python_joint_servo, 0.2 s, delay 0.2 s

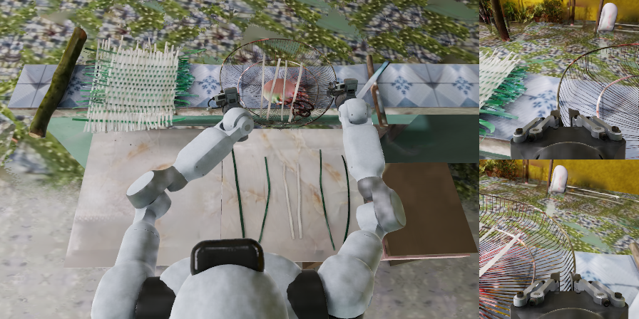R joints -11 54 -4 51 42 -30 -5, 819 -446 212, 86 -6 -51, -1 -99 11, 15. L joints 3 -86 32 -60 -76 19 -63, 785 2 234, 85 14 -51, 15 -99 -1, 13. Camera 6 -10 1223, 43 -3 -90, -6 -100 1
right.servo_j([-0.197, 0.939, -0.066, 0.887, 0.726, -0.529, -0.088])
right.gripper.move(0.015)
left.servo_j([0.049, -1.505, 0.560, -1.039, -1.330, 0.340, -1.102])
left.gripper.move(0.013)

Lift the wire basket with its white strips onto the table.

right.servo_j([-0.218, 0.931, -0.059, 0.933, 0.734, -0.534, -0.073])
right.gripper.move(0.000)
left.servo_j([0.061, -1.491, 0.559, -1.087, -1.335, 0.339, -1.115])
left.gripper.move(0.000)
